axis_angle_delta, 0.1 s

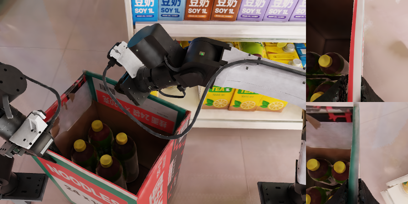R 162 84 407, 29 69 -66, 91 -42 -4, 11. L -24 203 399, -22 -62 -75, -91 41 -7, 15. Camera -267 -15 925, 60 2 -80, 4 -100 0

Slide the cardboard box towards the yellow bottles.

right position: -0.2 0.4 -2.1; rotation: -0.40 -0.73 -0.55 3.5; gripper: 0.0
left position: -0.7 0.4 -2.0; rotation: 0.66 0.59 -0.47 5.3; gripper: 0.0
